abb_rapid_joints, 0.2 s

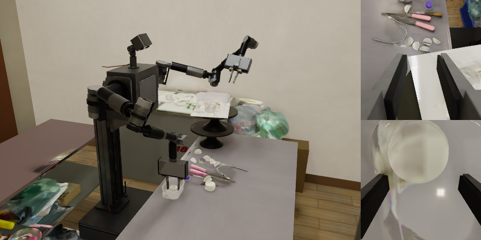R joints -5 59 -26 -102 79 63 -16, 365 -300 17, 0 0 -100, 100 2 0, 54. L joints -166 -72 119 -66 94 -118 -135, 539 264 488, -16 -57 -80, -99 7 14, 22. Camera 910 -1675 941, -32 88 -34, 94 34 0
T_ROB_R: MoveAbsJ [-4.7,58.7,-26.3,-102.4,78.6,63.2,-16.2], vmax, fine, tool0;
T_ROB_R: g_MoveTo 53.8;
T_ROB_L: MoveAbsJ [-165.6,-72.4,118.7,-66.2,94.1,-117.7,-135.1], vmax, fine, tool0;
T_ROB_L: g_MoveTo 21.9;

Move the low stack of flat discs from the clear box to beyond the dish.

T_ROB_R: MoveAbsJ [-5.0,60.4,-25.9,-101.9,78.4,63.6,-15.0], vmax, fine, tool0;
T_ROB_R: g_MoveTo 51.9;
T_ROB_L: g_MoveTo 22.4;
